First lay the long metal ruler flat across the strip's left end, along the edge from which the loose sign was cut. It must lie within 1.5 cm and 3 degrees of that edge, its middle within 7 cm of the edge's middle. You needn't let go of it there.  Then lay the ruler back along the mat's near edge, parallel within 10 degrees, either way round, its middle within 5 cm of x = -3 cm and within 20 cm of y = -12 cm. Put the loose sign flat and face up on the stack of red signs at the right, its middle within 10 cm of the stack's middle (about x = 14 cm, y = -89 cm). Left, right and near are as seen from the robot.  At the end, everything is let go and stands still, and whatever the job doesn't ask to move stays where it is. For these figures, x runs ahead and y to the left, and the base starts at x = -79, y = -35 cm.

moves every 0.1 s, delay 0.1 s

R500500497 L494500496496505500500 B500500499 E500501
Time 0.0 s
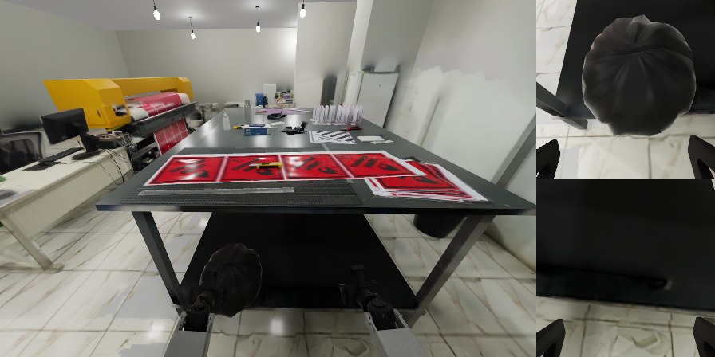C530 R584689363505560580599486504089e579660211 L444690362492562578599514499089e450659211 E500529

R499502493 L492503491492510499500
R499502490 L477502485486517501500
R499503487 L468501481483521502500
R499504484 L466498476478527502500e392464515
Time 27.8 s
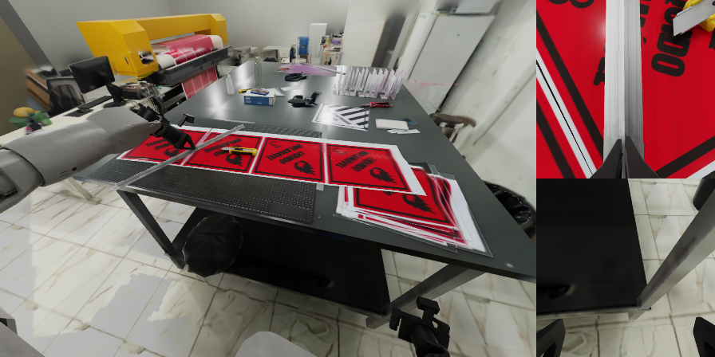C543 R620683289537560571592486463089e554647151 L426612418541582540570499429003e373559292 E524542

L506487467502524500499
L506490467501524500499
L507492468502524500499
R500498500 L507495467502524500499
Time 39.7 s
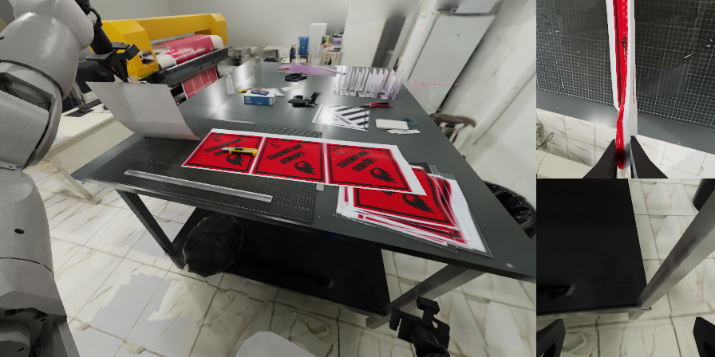C543 R620683289537560571592486463089e554647151 L384544432505596528481529406009e400539320 E524542

R500498500 L618433483506523498493e488468487
L627449473504525498493e485476485
L630463466503526498493e488482488
R500498500 L621474463502524499493e495487494
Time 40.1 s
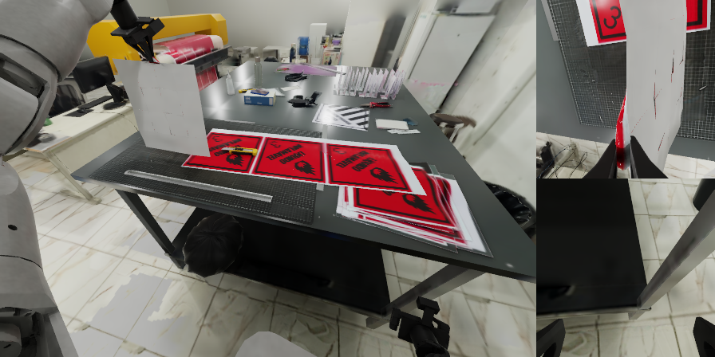C543 R620683289537560571592486463089e554647151 L416532429512595530462532413009e400533319 E524542

L605481466501521500493
L589485473501518500493
R500498500 L582488479501516500493
L585490478501516500493
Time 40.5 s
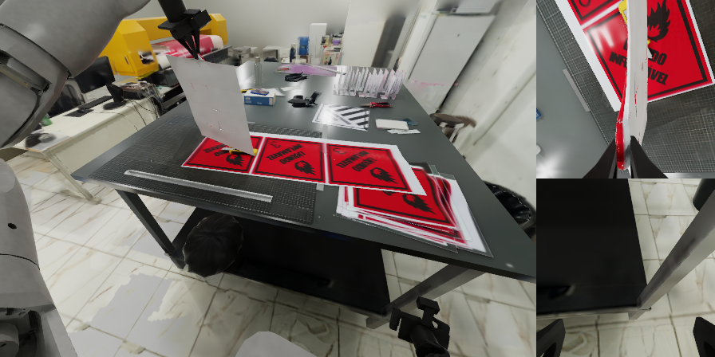C543 R620683289537560571592486463089e554647151 L455529417519595525440531426009e402530320 E524542

L588488476501516500493
L589487476501517500493
L588487477501517499493e535478514
L588488476501517499493e538476513
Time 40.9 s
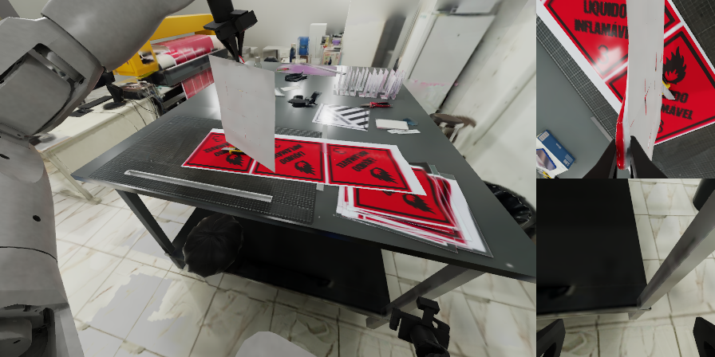C543 R620683289537560571592486463089e554647151 L493530408524596518424530442009e415527327 E524542

L586484475502517500493
L588481475502517499493
L590485474501518499493
L590490475501517497493
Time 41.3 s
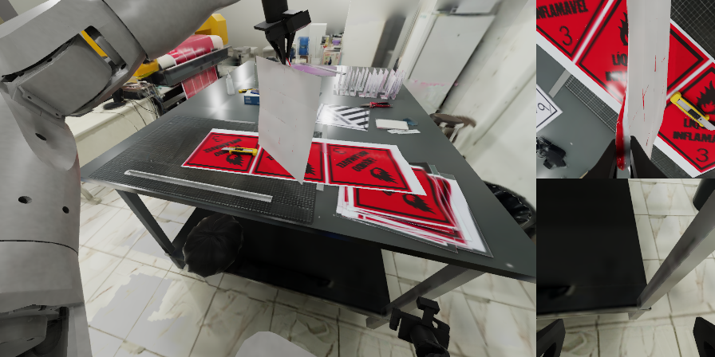C543 R620683289537560571592486463089e554647151 L522529400525596513414529458009e430522332 E524542

L590493475501516496493e554482507
L589493474502513490493e546487505
L588488474503511484493
R500498500 L586486472502511481493
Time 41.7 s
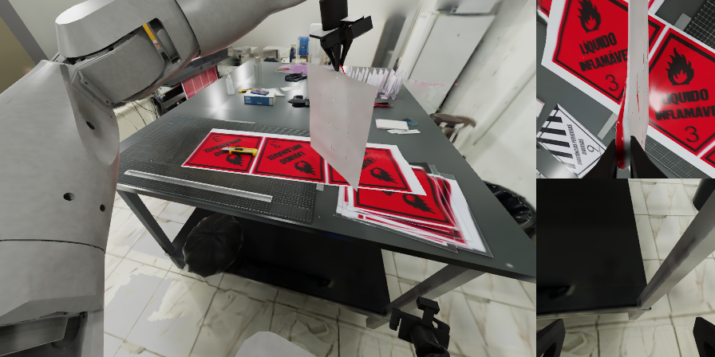C543 R620683289537560571592486463089e554647151 L558531391537593508411538476009e450519335 E524542

L583493475501510482493
R500498501 L584497475501511483493
L585499473501511483493
R500498500 L587498470501511483493e554522501
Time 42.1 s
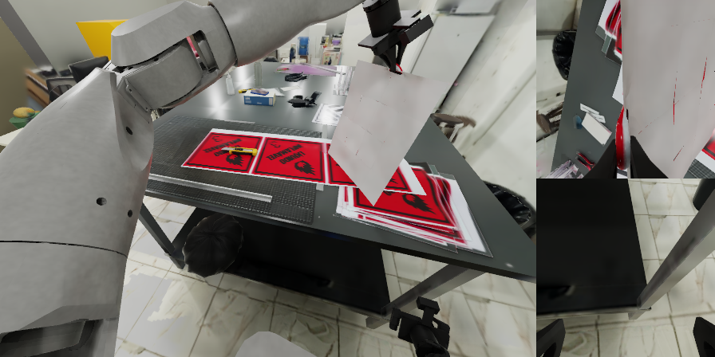C543 R620683289537560571592486463089e554647151 L595531381563578501423563488009e468525337 E524542

R500498500 L586495470501511482493e557524497
L586498472500511482493
R500498500 L552501481500507491493
L550497481501506491493
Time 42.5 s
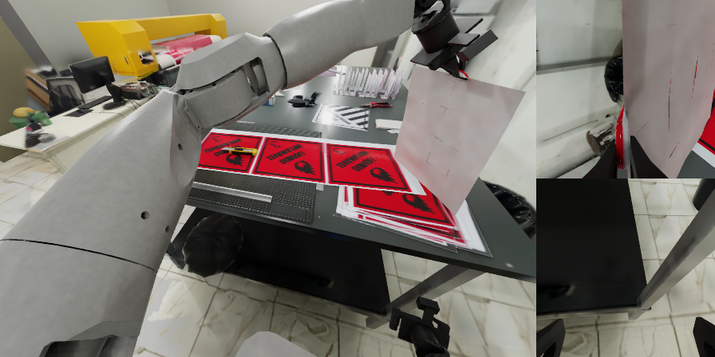C543 R620683289537560571592486463089e554647151 L623533373577564493436577497009e486532336 E524542

L535487488502504491493
L543485488501505489493
R500498500 L537489485501506491493
L546492484501505490493e541509485
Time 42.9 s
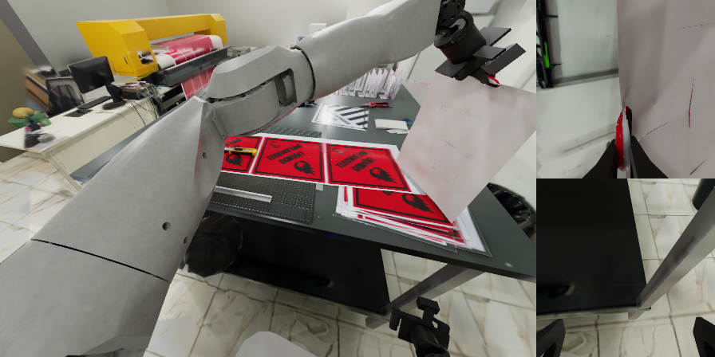C543 R620683289537560571592486463089e554647151 L640532369585552489448585501009e500536332 E524542

R500498500 L541493482501506491493e537508485
L551494480500506489493
L558494478500507488493
L553492480501506489493e557499464
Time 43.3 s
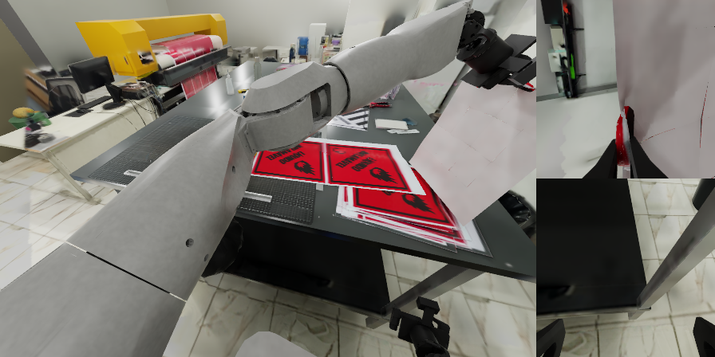C543 R620683289537560571592486463089e554647151 L657534365589542483459591505009e515540325 E524542

R500498500 L546491479501506490493e553496463
R500498500 L529490484500504494493e534494475
L512490490500502498493e515494488
R500498501 L501487497
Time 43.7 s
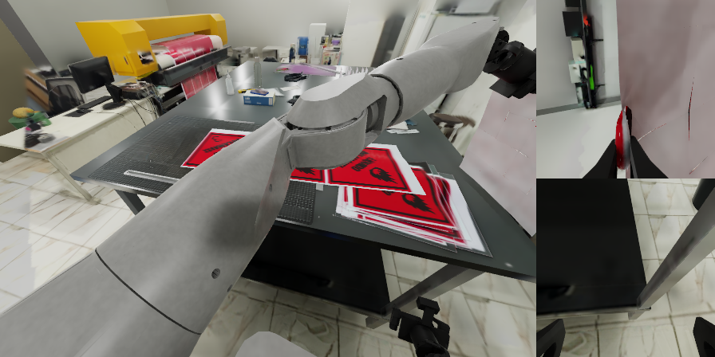C543 R620683289537560571592486463089e554647151 L670536358591535478465594508009e528541316 E524542

L496485505
R500498500 L497487505
L498487503
L499488499
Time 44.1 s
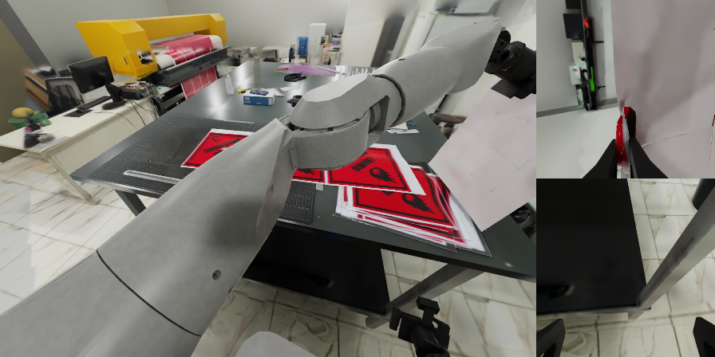C543 R620683289537560571592486463089e554647151 L669535359591535479466594508009e529541315 E524542

R500498500 L500492498
L500496500
L500498501
L500498499
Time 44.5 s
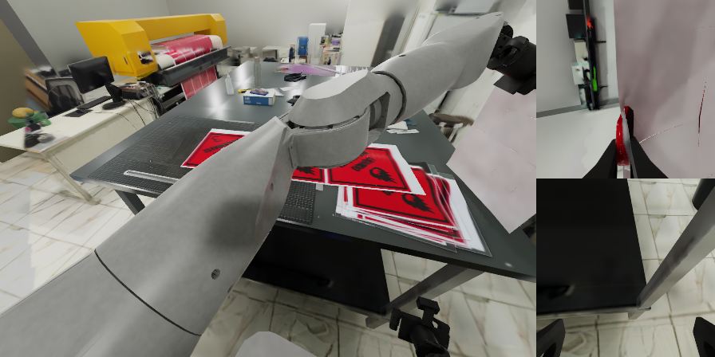C543 R620683289537560571592486463089e554647151 L669533359591534479467594508009e529540315 E524542

L500497499
L500498500
R500498500 L500498501
L500498500
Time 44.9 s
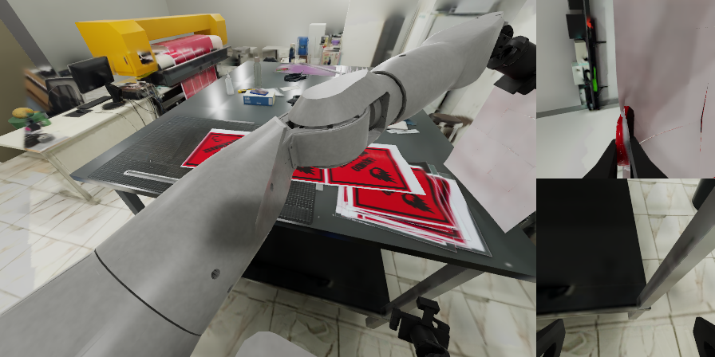C543 R620683289537560571592486463089e554647151 L669533359591534478467594508009e529540315 E524542

L500498500
L500498500
L500498500
hold
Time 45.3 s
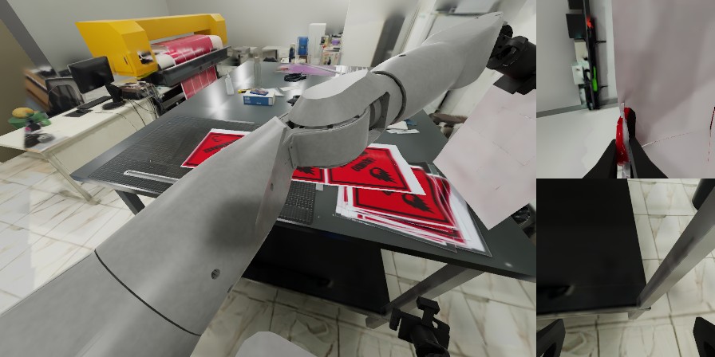C543 R620683289537560571592486463089e554647151 L669533359591534478467594508009e529540315 E524542

L500498500
hold
L500509500
L500520500501500502493
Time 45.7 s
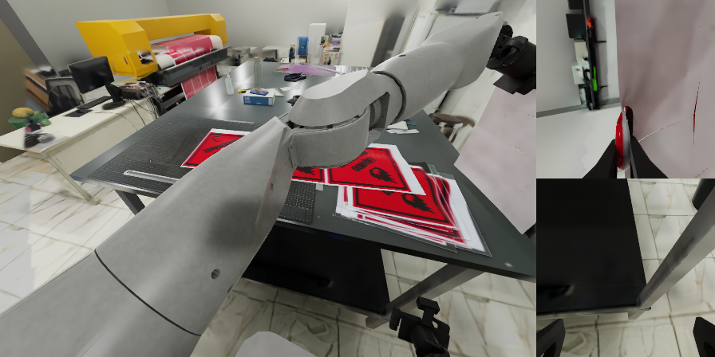C543 R620683289537560571592486463089e554647151 L669533358591534478467594509009e527541317 E524542

L484527505501500506493
L469532510501499509493
L450519519502499509493
R500498500 L439507527502498509493
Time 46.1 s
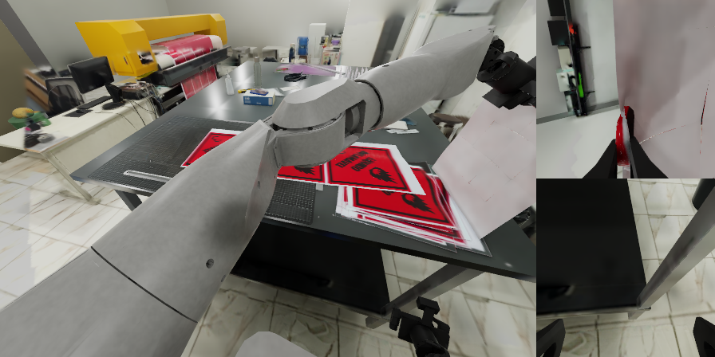C543 R620683289537560571592486463089e554647151 L661544358587544478458590512009e518544323 E524542

L434504526502498510493
L434502522502499510493e444499525
L439513517503500512493
L444523517503499512493
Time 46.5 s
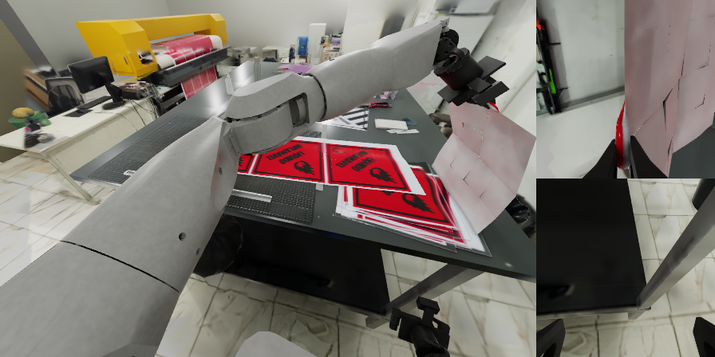C543 R620683289537560571592486463089e554647151 L637546366580557481445582515009e498544333 E524542

L449533516503499513493
L453538513502499513493
L456539511502499512493
L458541511502499511493
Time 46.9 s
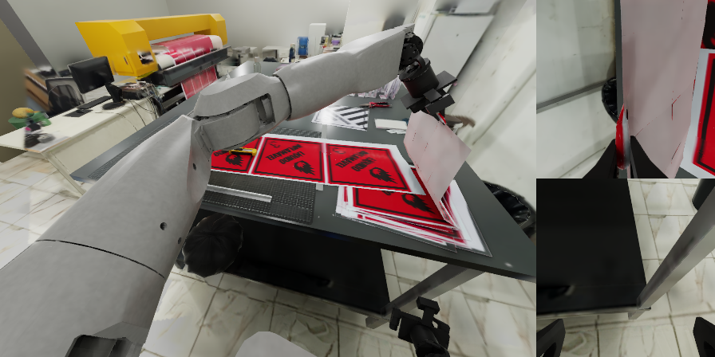C543 R620683289537560571592486463089e554647151 L620558370570570484432571518009e485546337 E524542

L460543512502499510493e473519505
L460545512502499510493e475521503
L461549509501500510493
L460550510501500511493
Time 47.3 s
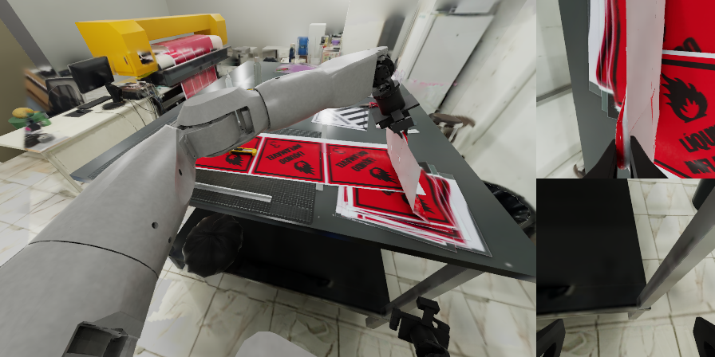C543 R620683289537560571592486463089e554647151 L603578375557581487421559519009e474552339 E524542

L460546510502500511493
L460544510502500511493
L462543509502500511493
R500498501 L465545509502500511493
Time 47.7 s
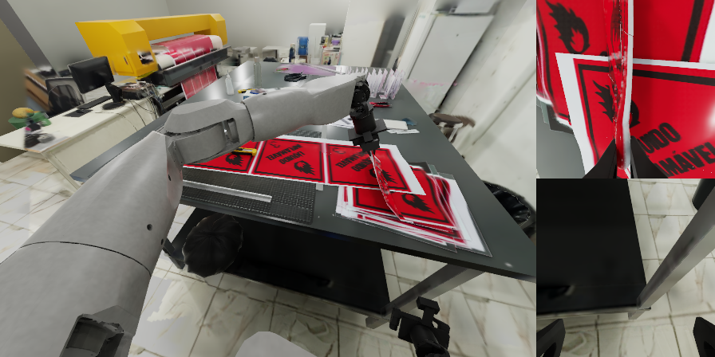C543 R620683289537560571592486463089e554647151 L588596379544589490413545521009e466557339 E524542

R500498501 L474542506502500509493
R501498500 L483539503501500507493
R501497500 L490531500501500505493e498516498
R500498500 L492525500500500503493e500514498
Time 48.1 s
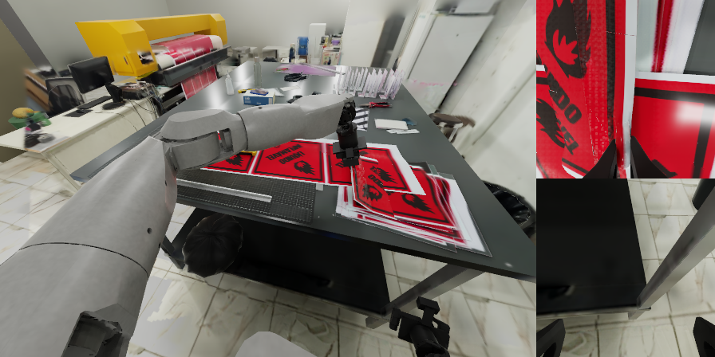C543 R620683289537560571592486463089e554647151 L580611381534594493409535522009e463561339 E524542

L494521499499500503493
L495518500
R500498500 L497512501501500502493
R500498500 L497509500
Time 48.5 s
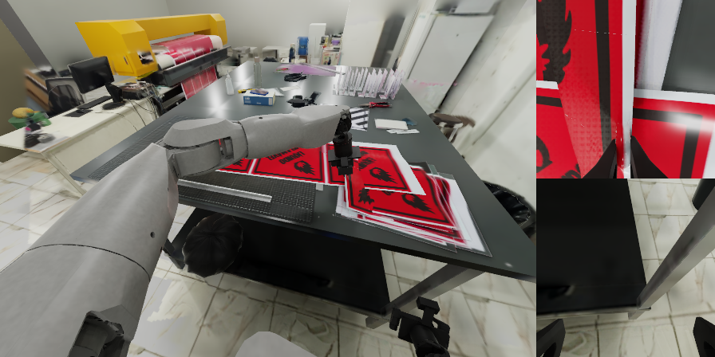C543 R620683289537560571592486463089e554647151 L578618381531595493408532522009e463565338 E524542

R501498500 L499505499
L499503500
L499502499
hold
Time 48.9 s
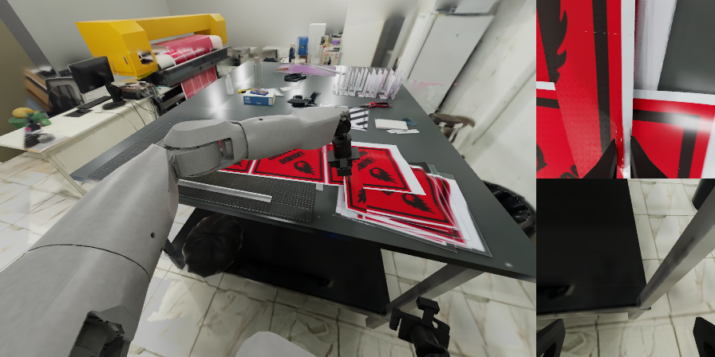C543 R620683289537560571592486463089e554647151 L578619382531595494408531522009e463565338 E524542

hold
hold
hold
hold
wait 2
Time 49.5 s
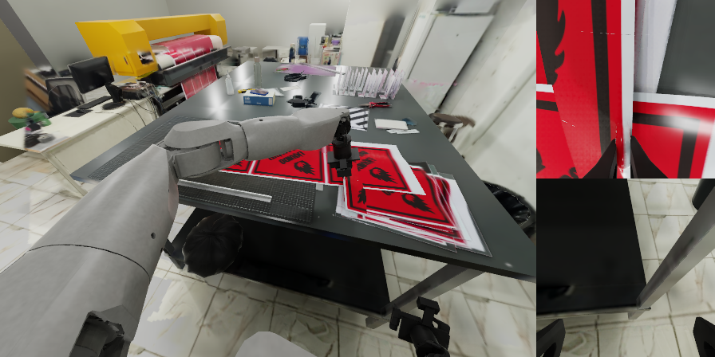C543 R620683289537560571592486463089e554647151 L578620381531595494408531522009e463566338 E524542

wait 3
L500498500500500500524
R500498500 L500498501500500500524
L500498500500500500519
L500498500
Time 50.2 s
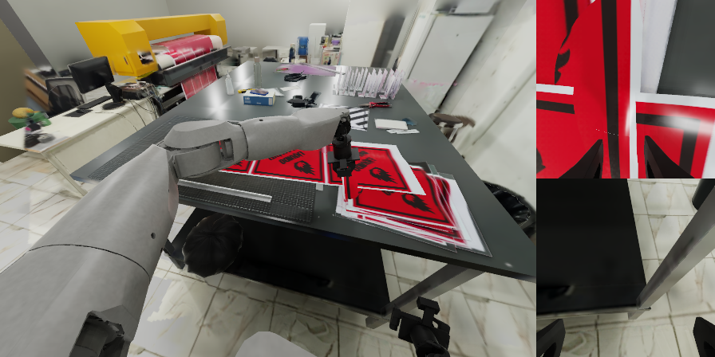C543 R620683289537560571592486463089e554647151 L578620381531595494408531522031e463566338 E524542

L498489501
L496481501
L493467502
L490455505
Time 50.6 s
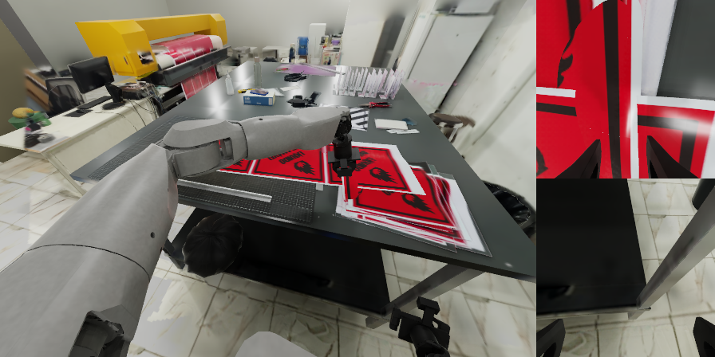C543 R620683289537560571592486463089e554647151 L577618380530595493407531522031e462564339 E524542

L490452507
L490456506
L492468503
L494476502
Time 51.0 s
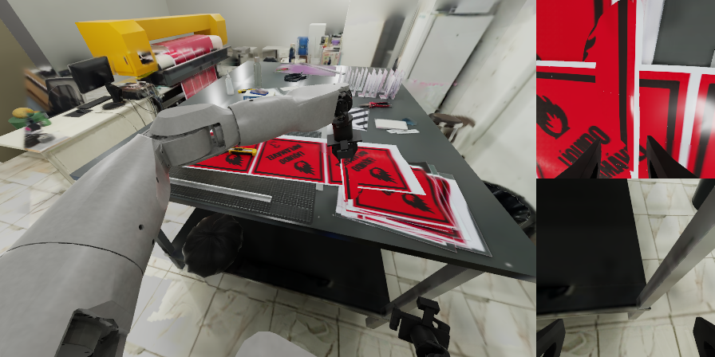C543 R620683289537560571592486463089e554647151 L573599382531595494408532522031e459557339 E524542

L496488501
L499494500
L500496500
L499497500
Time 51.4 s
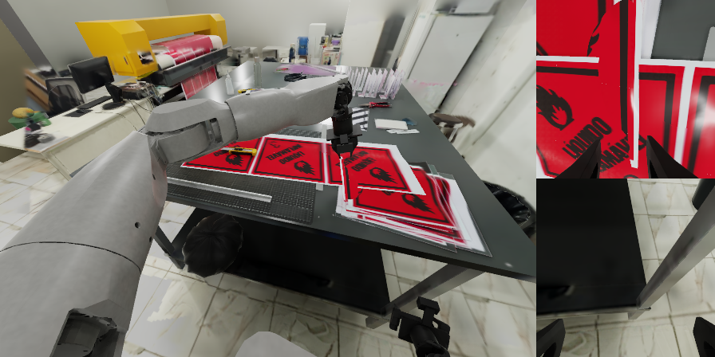C543 R620683289537560571592486463089e554647151 L573598382531595494408531522031e458555340 E524542

R500498501 L499497500
L500497500
L500497500
L500498500
L500498499
L500498500
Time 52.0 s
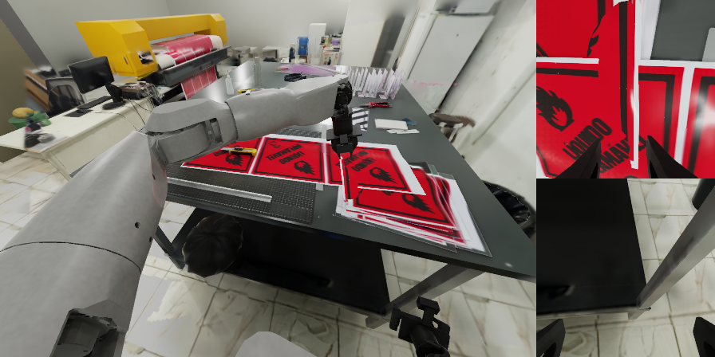C543 R620683289537560571592486463089e554647151 L572598382531595494408531522031e458555340 E524542

hold
L500498500
L500498500
hold
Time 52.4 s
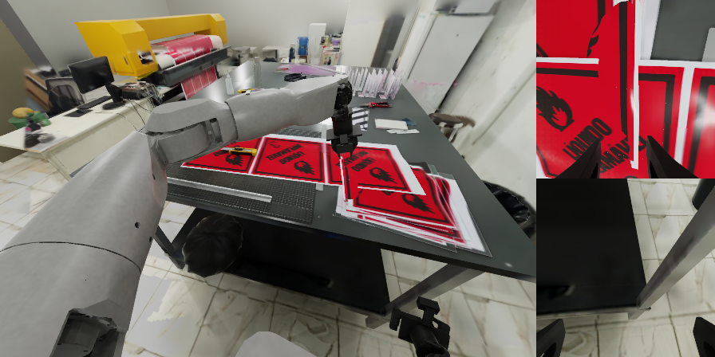C543 R620683289537560571592486463089e554647151 L572598382531595494408531522031e458555340 E524542

L500498500
L500498500
L500498500
L500498500
